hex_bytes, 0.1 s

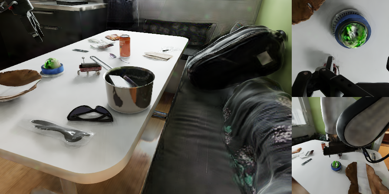R -438 203 801, 28 95 11, -36 0 93, 88. Camera 356, 2 50 86, 100 -4 0

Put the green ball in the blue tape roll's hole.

done
